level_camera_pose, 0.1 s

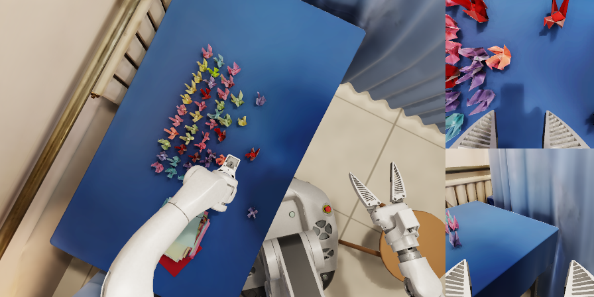R 447 1058 -15, -22 38 90, 97 0 24, 119. L -16 1163 -63, -1 100 -2, 90 0 -44, 59. Camera 1269, -1 100 5, 100 1 0
R612765246478538590597500524119 L496791234499600498590500456059

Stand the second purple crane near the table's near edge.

L484788242500600500596500474060
